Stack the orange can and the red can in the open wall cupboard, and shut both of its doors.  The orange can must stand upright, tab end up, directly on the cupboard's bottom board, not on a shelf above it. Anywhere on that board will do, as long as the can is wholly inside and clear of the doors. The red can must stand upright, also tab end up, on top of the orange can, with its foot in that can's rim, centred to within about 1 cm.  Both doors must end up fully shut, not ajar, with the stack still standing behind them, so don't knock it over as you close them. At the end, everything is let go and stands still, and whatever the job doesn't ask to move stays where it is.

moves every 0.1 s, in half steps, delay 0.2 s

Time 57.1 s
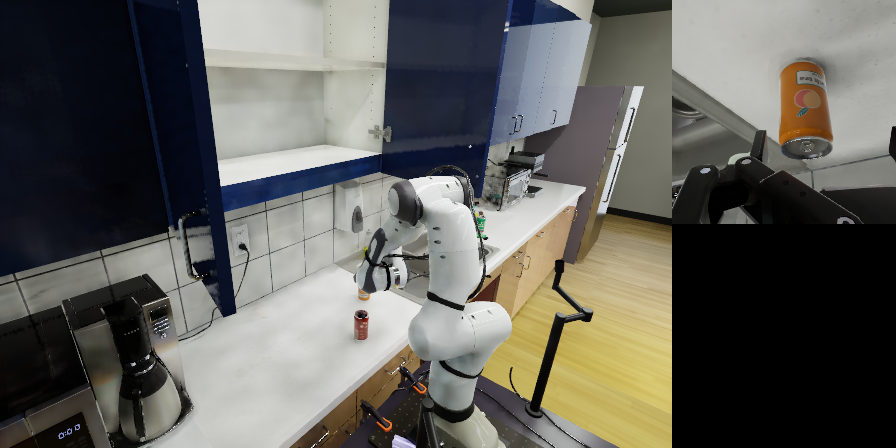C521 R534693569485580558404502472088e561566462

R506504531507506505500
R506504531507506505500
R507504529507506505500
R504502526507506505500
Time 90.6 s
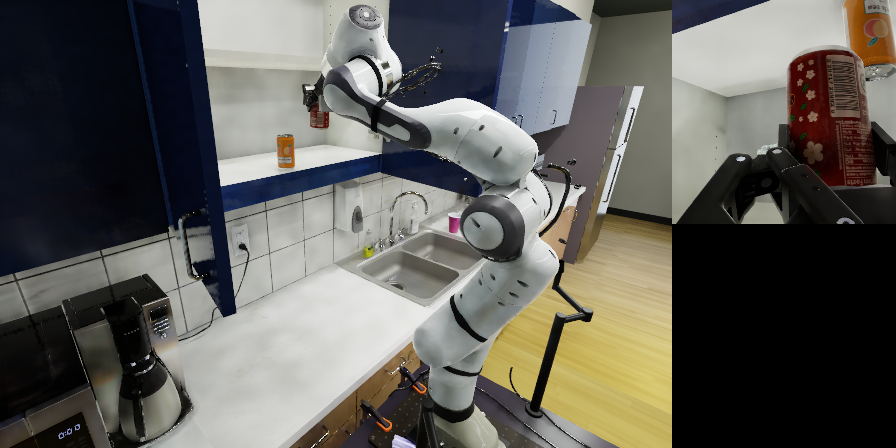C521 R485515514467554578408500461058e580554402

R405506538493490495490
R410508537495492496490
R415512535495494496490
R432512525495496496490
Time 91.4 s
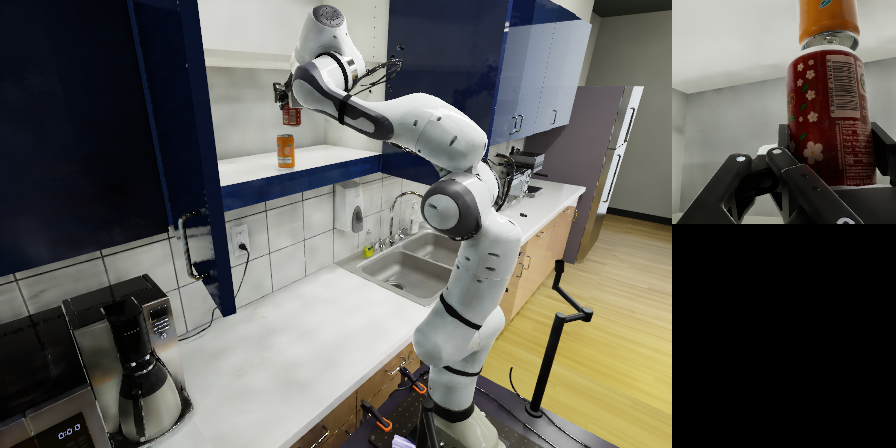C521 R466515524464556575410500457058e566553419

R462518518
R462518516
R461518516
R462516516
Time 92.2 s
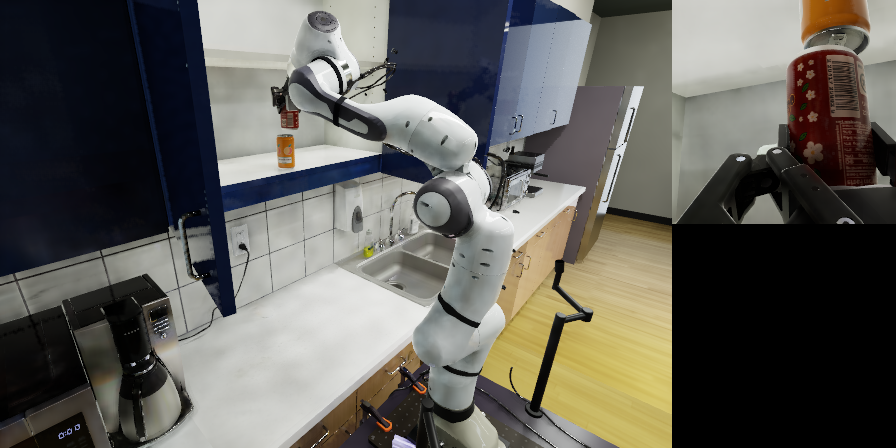C521 R463517529465557574409500458058e563553423

R470508500
R473508502
R483506504
R492502503
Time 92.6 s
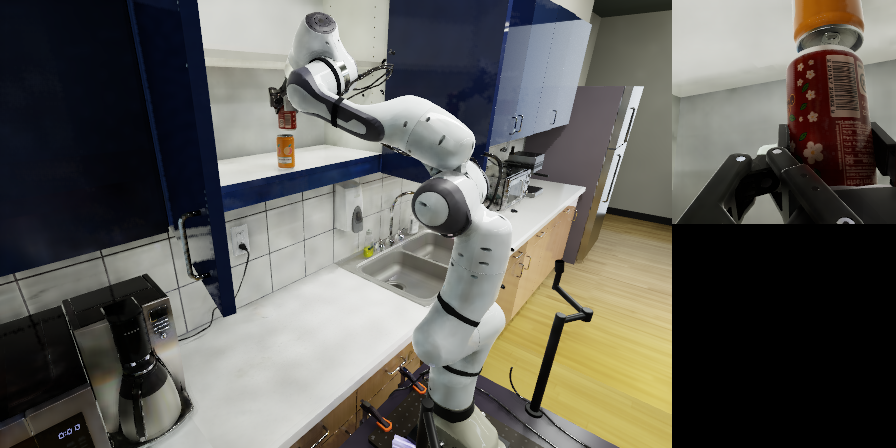C521 R461518529464557574410500456058e563553424

hold
hold
R503498497
hold
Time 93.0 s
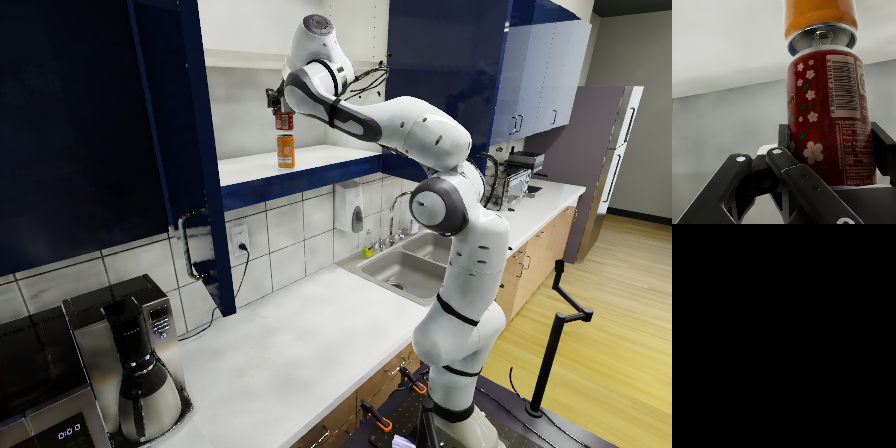C521 R459519530463557573410499456058e562554425

R503502499
R503504499
R503504499
R503504499
R503504499
R503504499
R501504498
R501504498
R501504498
R501504498
R502504496
R502502496
hold
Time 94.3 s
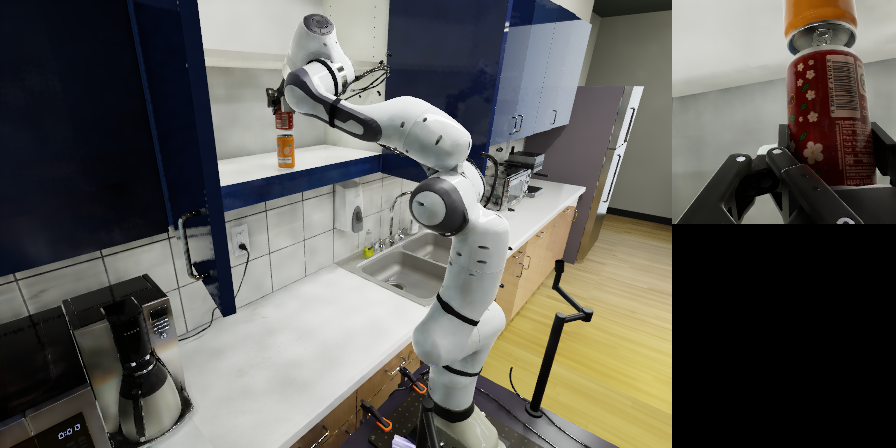C521 R459518530463557573410499456058e562554425

hold
R503500497
R503500497
R505506498
R505514498
R506516501
R504514502
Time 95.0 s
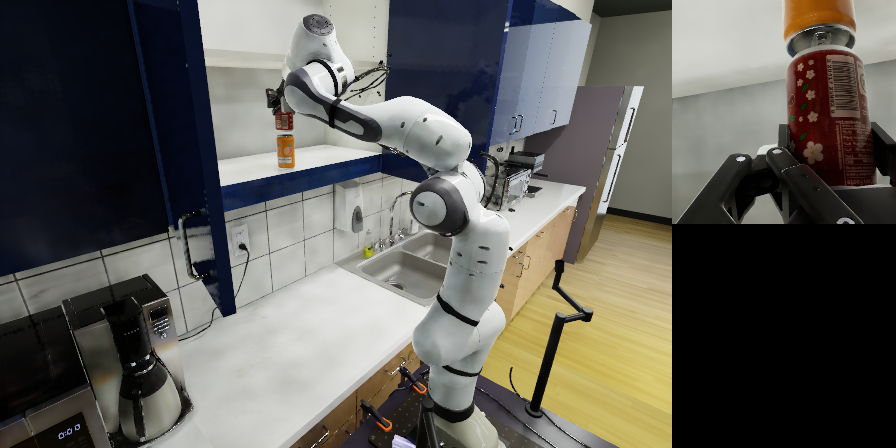C521 R459519529463557573410500455058e562553425

R502512501
R499510502
R497510501
R497508501
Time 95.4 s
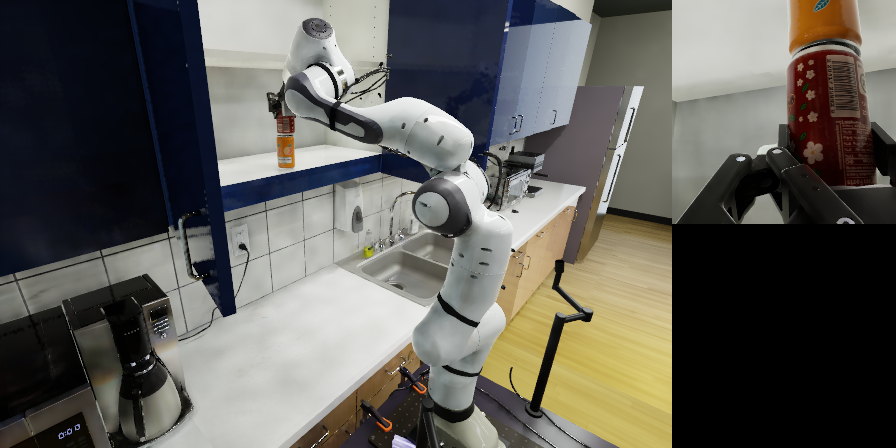C521 R460521529465558574410501456058e563553423

R497510501
R497510501
R497510501
R498510504
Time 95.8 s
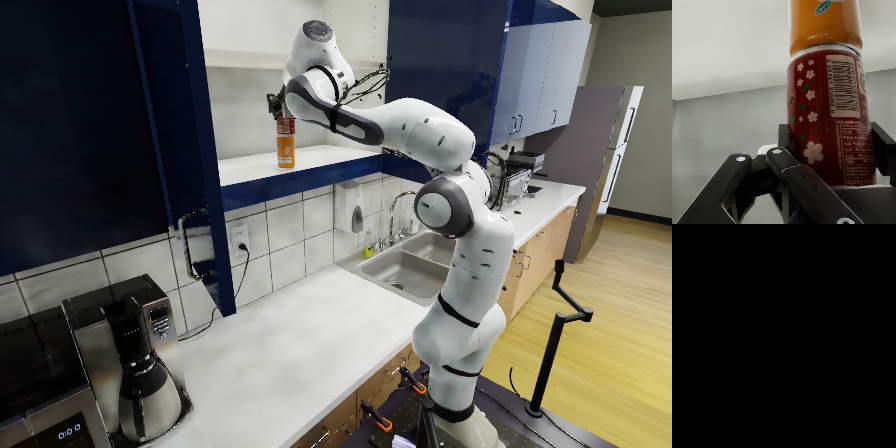C521 R460522529464557574410502456058e564553422

R498510504
R497510503
R497510503
R497510503
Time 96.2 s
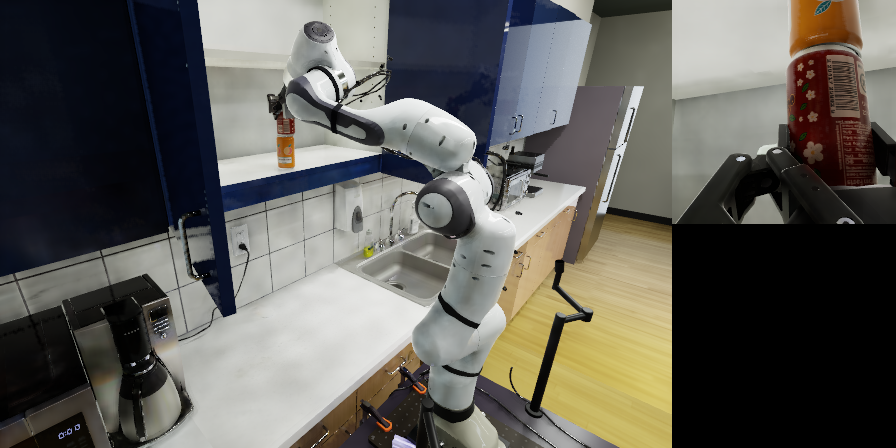C521 R460522529464556574410501455058e564553422

R497510503
R497510501
R497510501
R496510500
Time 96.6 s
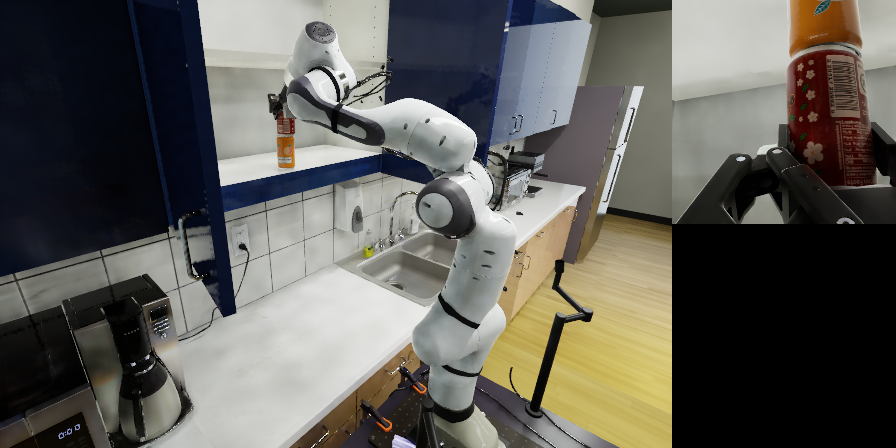C521 R460522529463556574411500455058e564553421

R496510500496500498531
R496510500496500498531
R496510500496500498531
R497502501498502499522
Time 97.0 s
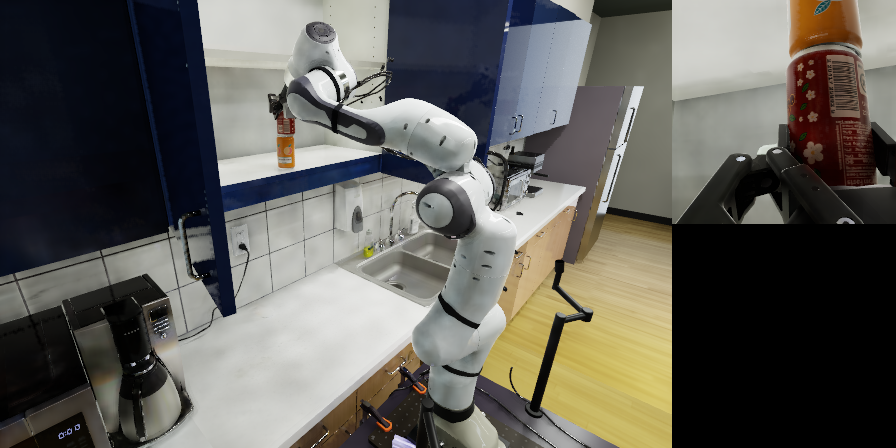C521 R460522529463556574411500455058e564553421

R500492500500502500512
R501488498
R501488498
R501488498
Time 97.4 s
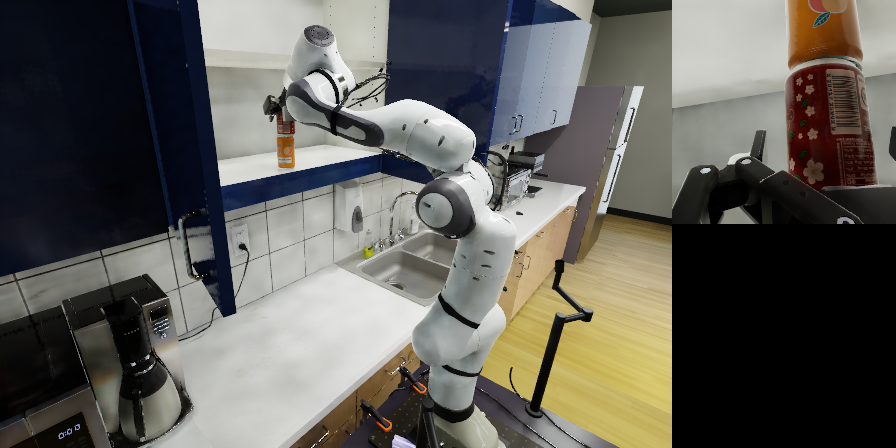C521 R460525530463558573410500455088e564553421

R501490498
R498494499
R497498503
R496500505
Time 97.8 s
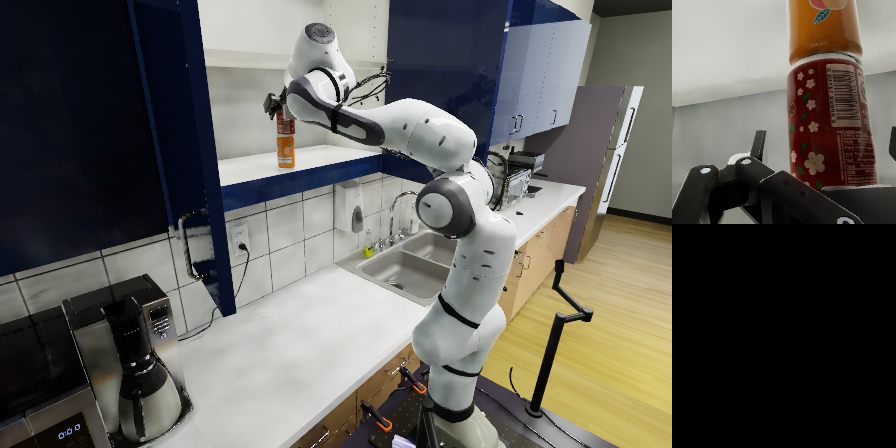C521 R460523529464558573410499456088e564553421

R498502506
R498500504
hold
hold
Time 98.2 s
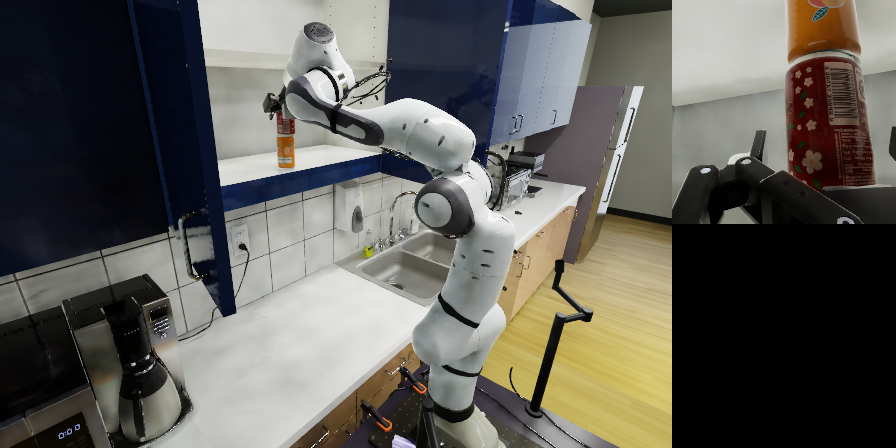C521 R460523529464558573410500456088e564553422

hold
hold
hold
hold
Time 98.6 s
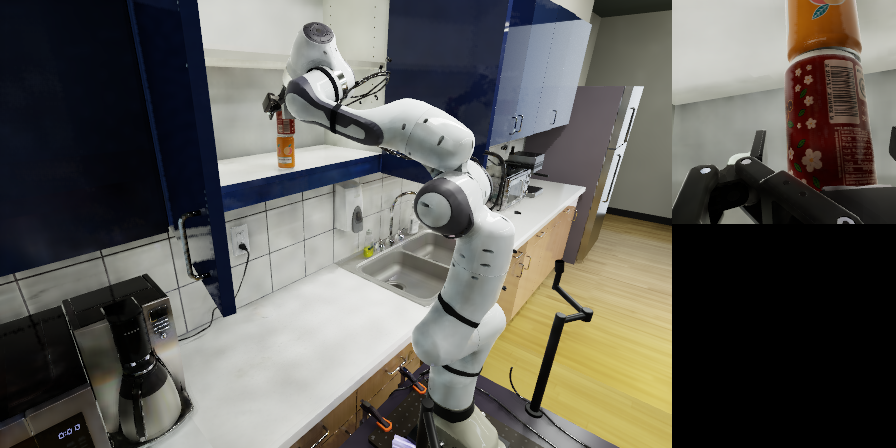C521 R460523529464558573410500456088e564553422

R514502471
R528502445
R536502431
R549506412502500501500
R553514401
R558520396501498503500
R547524420
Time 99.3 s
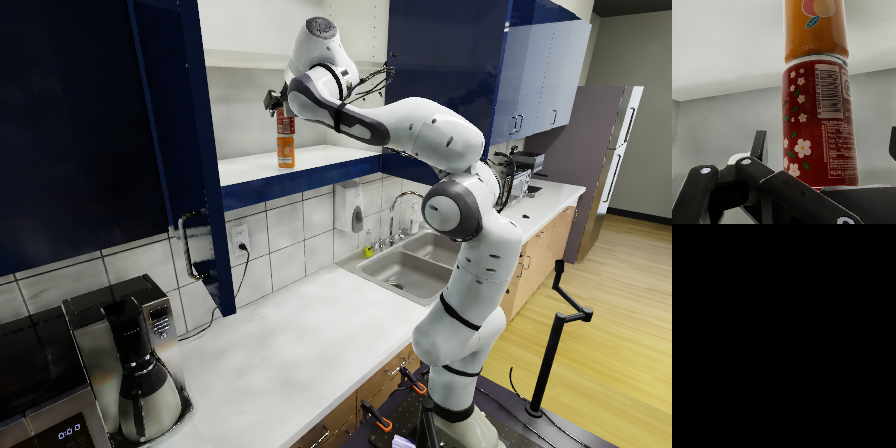C521 R463520522464556574410501456088e567553416

R562524433500498504500
R572524444502498505500
R586522446502496505500
R568520458504494506500
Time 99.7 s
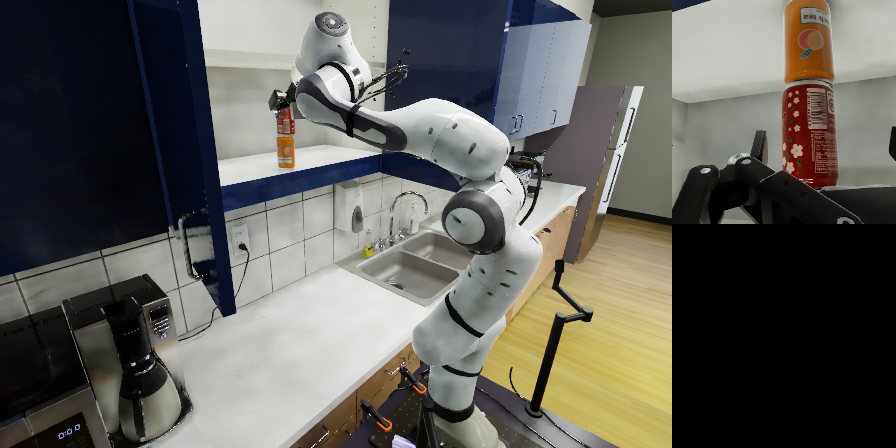C521 R469520510464555575410502456088e574553405

R578520466505492504500
R585520475505492504500e576526439
R597520483505492504500e580530441
R575518487503490503500
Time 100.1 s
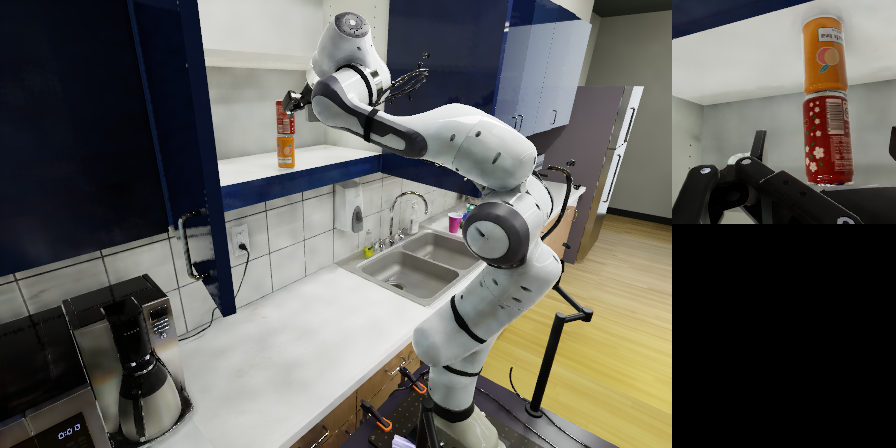C521 R479520504465554576409501458088e582555396

R579518488503490503500
R580518486505490504500
R590518489505490504500
R572516490505490504500
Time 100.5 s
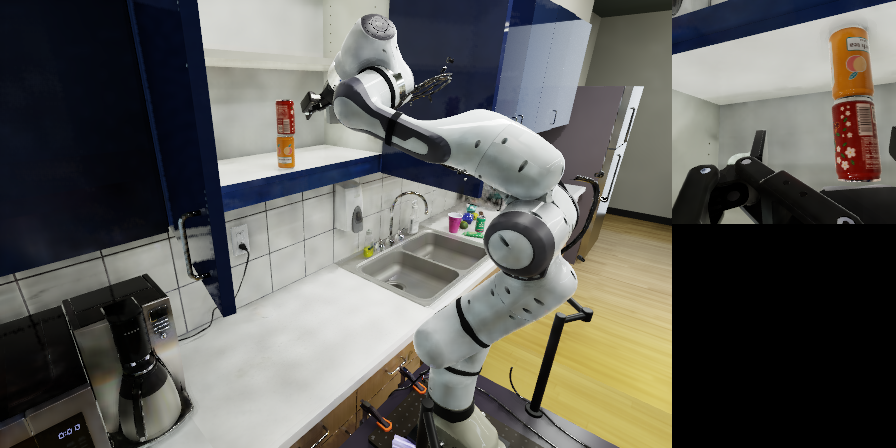C521 R492521503465553577409501458088e590558391

R575516487505488504500
R577516488504488506500
R588516488504488506500
R569516491504488506500
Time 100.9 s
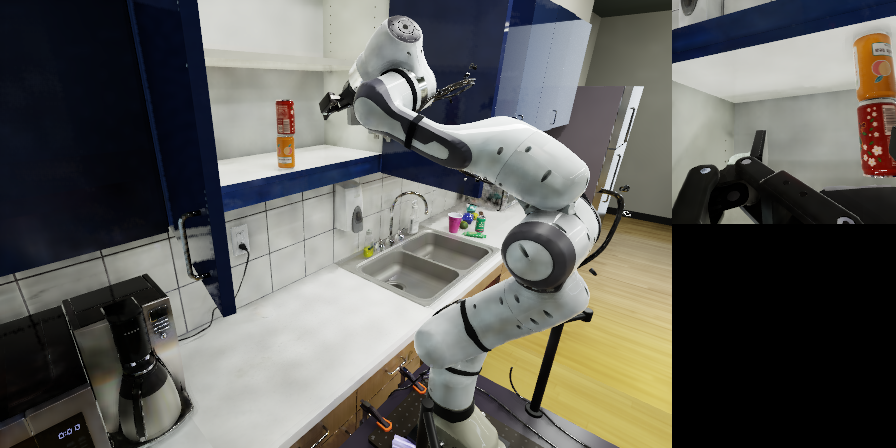C521 R504521502465551578409501458088e596562386

R570516489505488504500
R573518488505488504500
R583518490505488504500
R567518492505488504500
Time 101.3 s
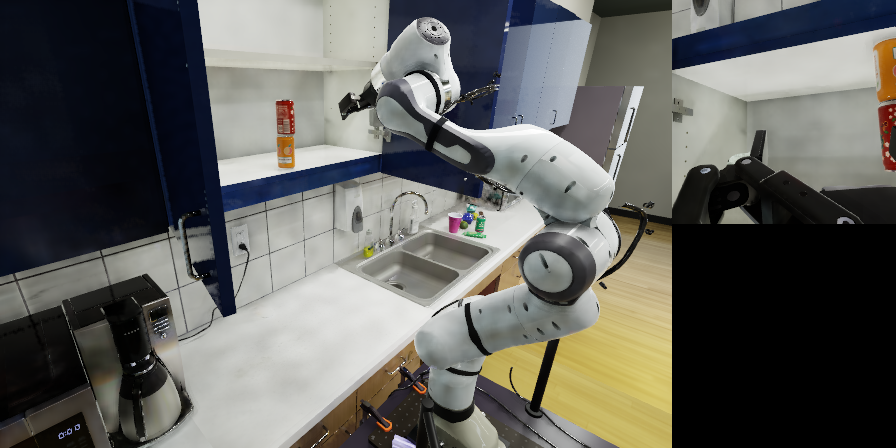C521 R516520501464550579409501458088e602566382

R570518489505488504500
R573518488505488504500
R584518488505488504500
R566518489503488503500
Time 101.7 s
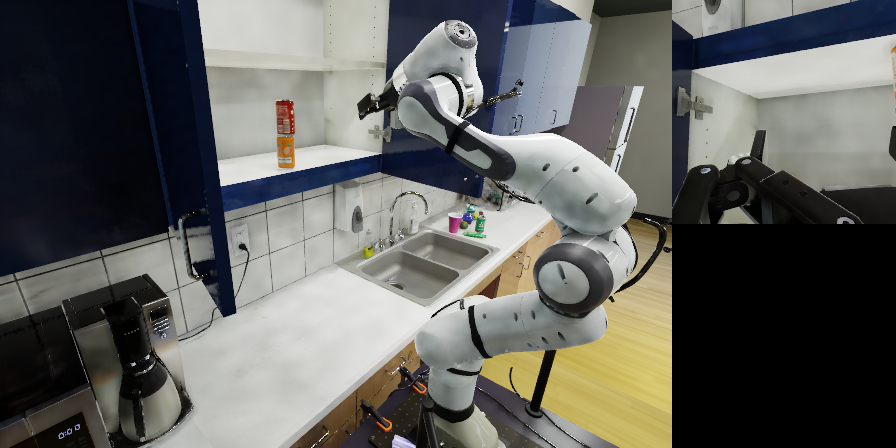C521 R527520500463548579410501457088e608570379

R568520488503488503500
R573522488501488503500
R584522488501488503500
R566522489502490501500
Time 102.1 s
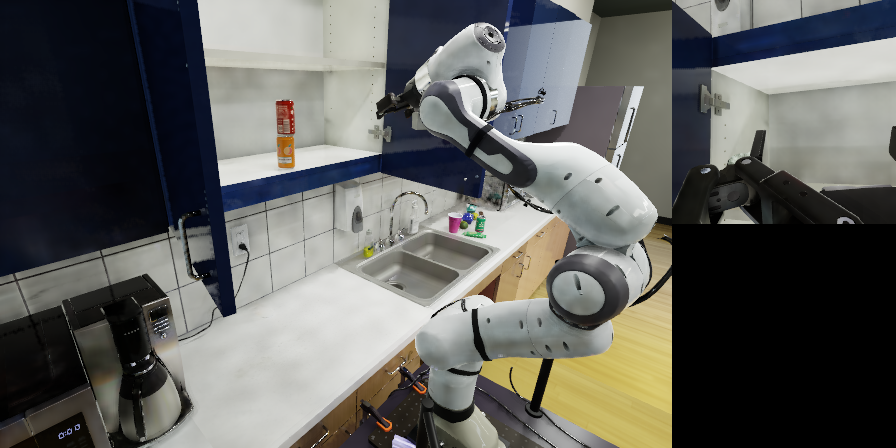C521 R539520499461546580410500456088e613575376

R568520488504488502500
R571522487504490502500
R584522488504490502500
R565522491504490502500
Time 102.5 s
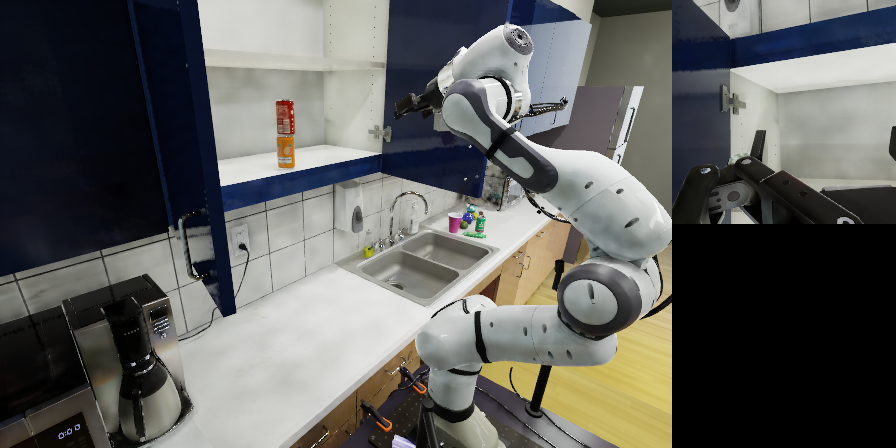C521 R551520498460545580410500456088e617579374

R569520491504490502500
R571520491504490500500
R584520493504490500500
R565518495504490500500
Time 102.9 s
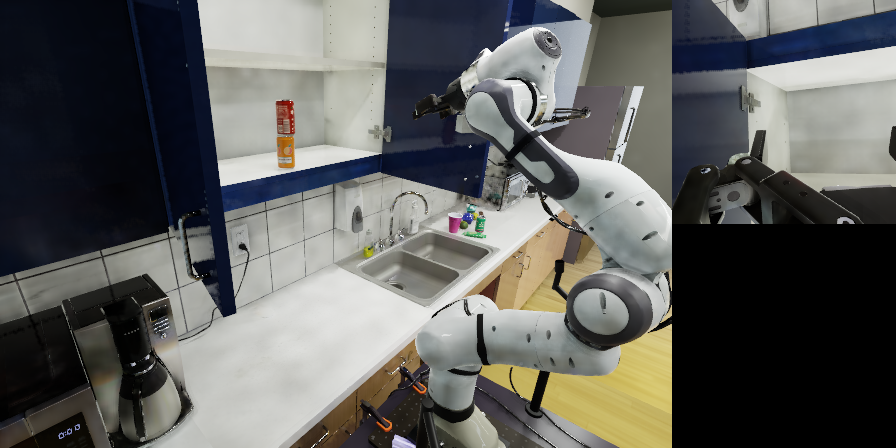C521 R563520497459543580411499455088e621584372

R570516495504490500500
R572514494504490500500
R585512495505492498500
R567508496505492498500
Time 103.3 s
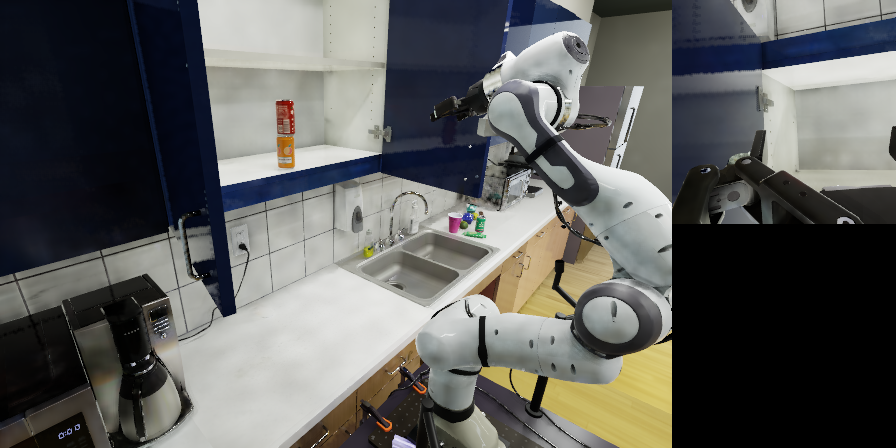C521 R574521495458542580411498455088e624588371

R570508495504490500500
R574508495504490500500
R586506498504490500500
R568506499505492498500
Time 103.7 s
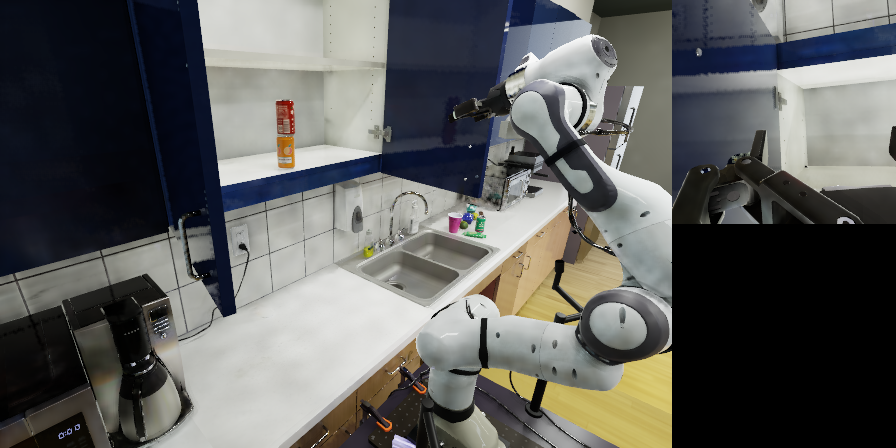C521 R586521494458541581411498454088e627592371

R568506503507490499500
R572506509507490499500
R583508514507492499500
R566506513504492500500e519512512
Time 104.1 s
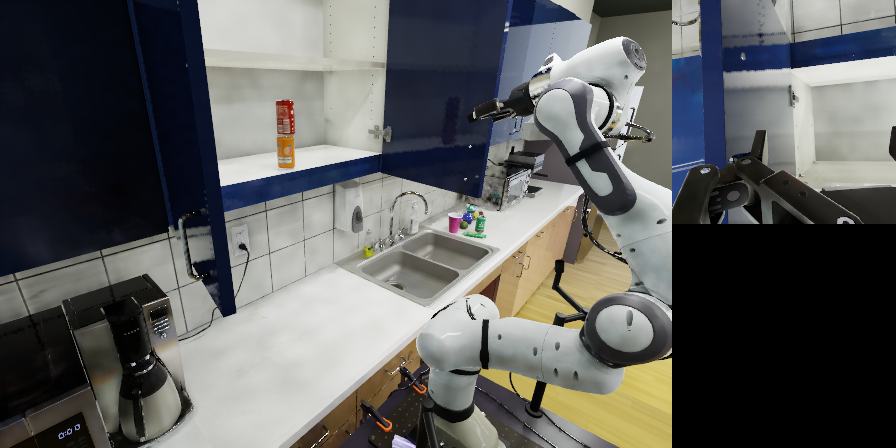C521 R598521493457539581411498454088e629594371

R562506527504490500500
R560506543505490498500
R563504556505490498500
R550504552505492498500
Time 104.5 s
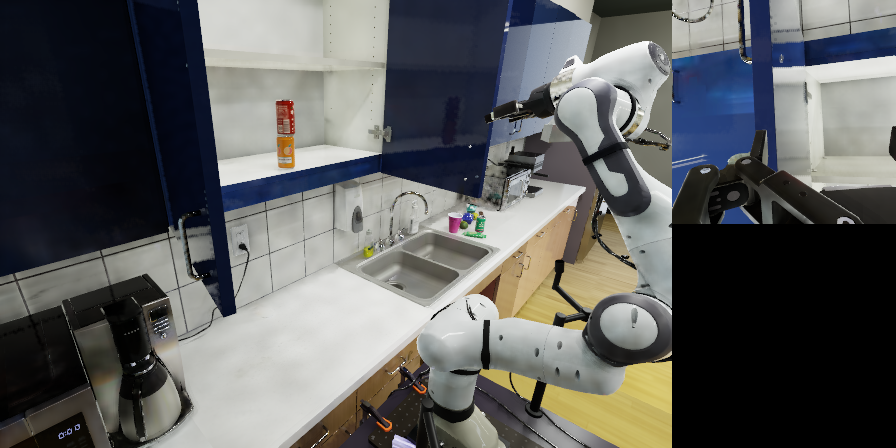C521 R608521495456538582412498453088e631596372

R539502556505492498500
R528500556503494497500
R524498556503496497500
R521496553503496497500
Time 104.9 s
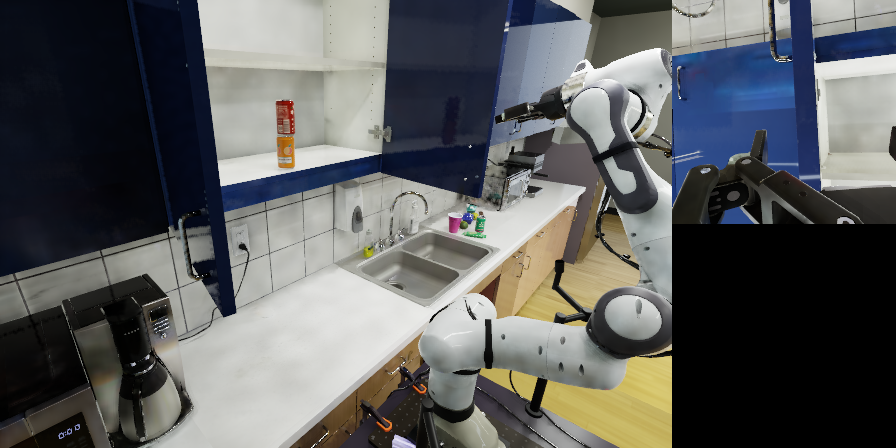C521 R617522500454536581413498451088e635596377

R518496549506498496500
R516496544506498496500
R515496541506498496500
R514496539505498498500
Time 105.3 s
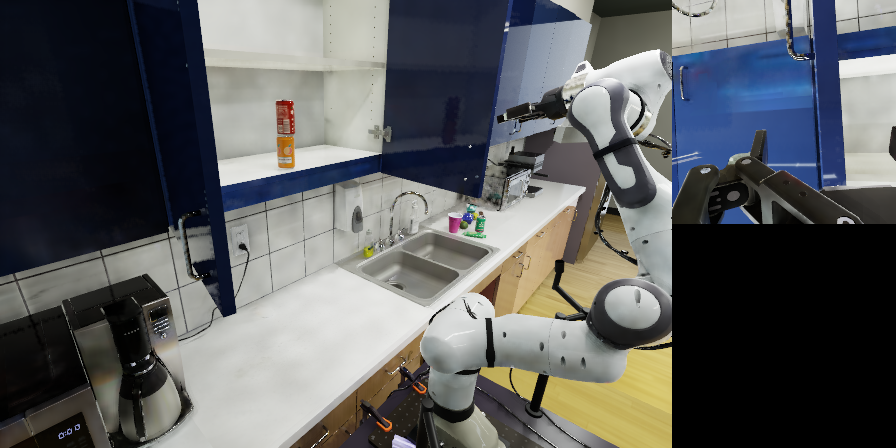C521 R620523505453536581413497450088e636595381

R513494540505498498500
R513494540505498498500
R508496536506498496500
R506496531506498496500
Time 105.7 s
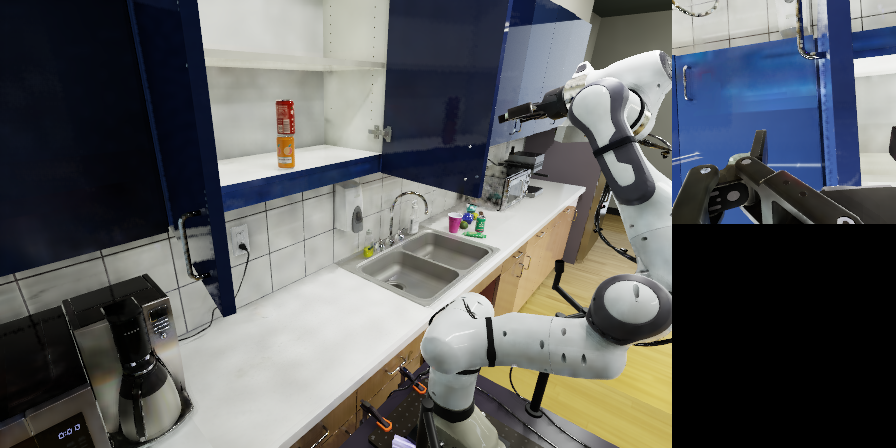C521 R622523508453536581413497450088e637594382

R503496528508498497500
R503496523507498499500
R501496522505498498500
R501498522505498498500
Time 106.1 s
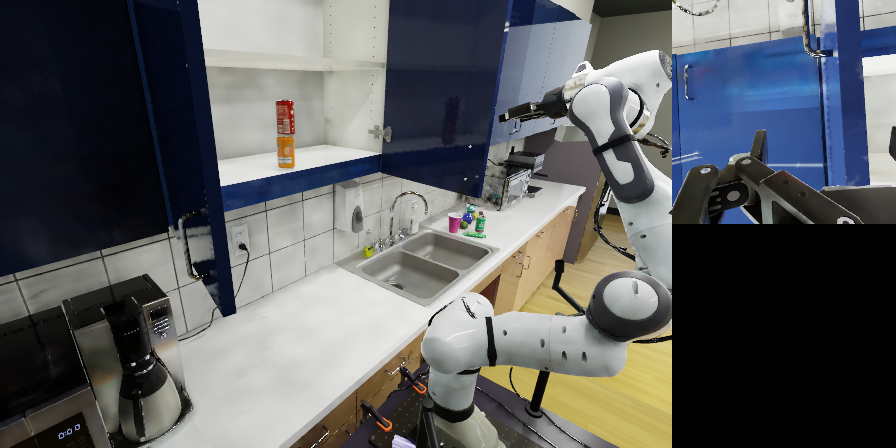C521 R623522509453536580413498450088e637594383

R500498520
R498498514
R495498507
R496498500
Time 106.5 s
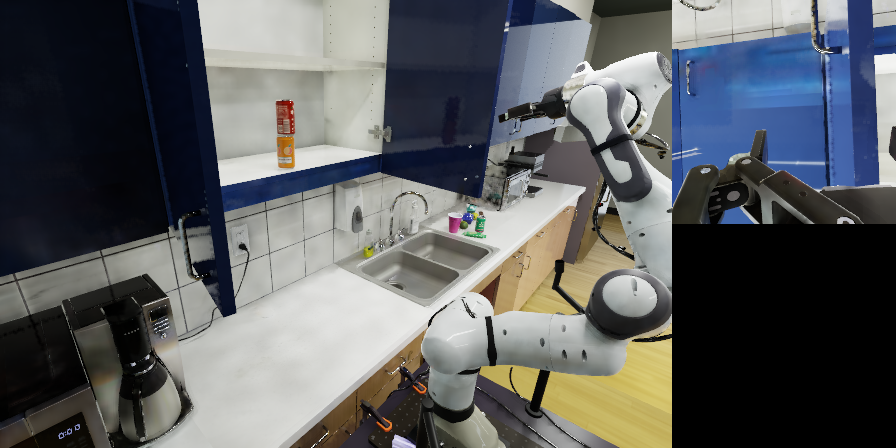C521 R623522511453535581413500450088e637593384

R495498496
R498500495
R498500495
R500500496
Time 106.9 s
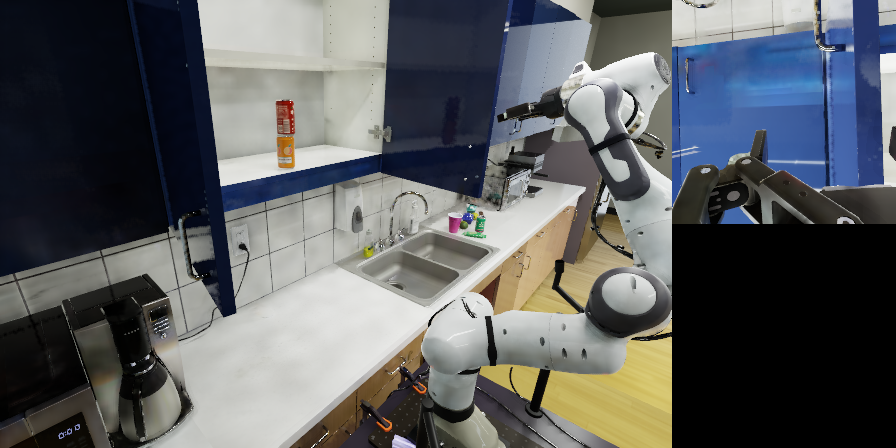C521 R623522512453534581414500450088e637593384

hold
R502502496
R502502496
hold
